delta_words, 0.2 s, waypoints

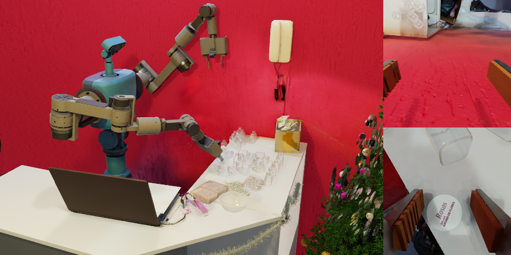R 130 803 1783, 53 76 36, 56 0 -83, 37. L 127 434 2154, 10 100 -2, -94 10 32, 68. Camera 821, 0 34 94, 100 0 0

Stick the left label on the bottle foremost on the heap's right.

R right 1 down 2 tipaway 0 close 1 L tipaway 0
